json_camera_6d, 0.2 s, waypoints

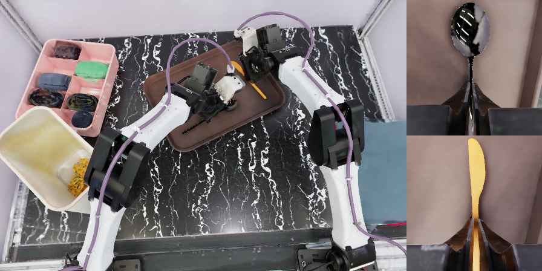R 148 -199 973, -34 -15 93, 82 -52 22, 6. L 38 -71 923, 51 0 86, 54 78 -32, 4. Camera 856, -1 -37 -93
{"right": {"position": [0.148, -0.199, 0.973], "rotation": [-0.453, -0.838, -0.303, 0.824, -0.523, 0.215], "gripper": 0.006}, "left": {"position": [0.038, -0.071, 0.923], "rotation": [0.671, -0.626, -0.397, 0.538, 0.780, -0.321], "gripper": 0.004}}

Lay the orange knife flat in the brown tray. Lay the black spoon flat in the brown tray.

{"right": {"position": [0.148, -0.205, 0.974], "rotation": [-0.439, -0.833, -0.335, 0.830, -0.520, 0.204], "gripper": 0.000}, "left": {"position": [0.042, -0.079, 0.924], "rotation": [0.643, -0.638, -0.424, 0.552, 0.770, -0.320], "gripper": 0.000}}
